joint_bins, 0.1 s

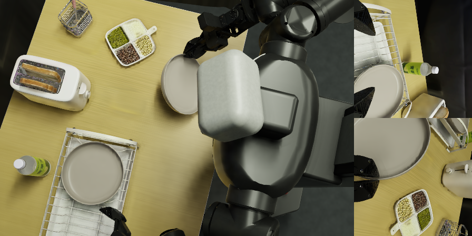R joints 76 -51 -29 -142 -42 20 2, 243 -276 113, 60 35 -72, 47 -88 -4, 3. L joints 19 9 29 -153 -14 74 -55, 377 340 232, 78 -21 -58, -25 -97 1, 92. Camera 157 181 1353, 5 -18 -98, -97 -25 0

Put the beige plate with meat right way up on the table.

123 126 129 129 117 135 125 0 128 128 128 128 128 128 128 255
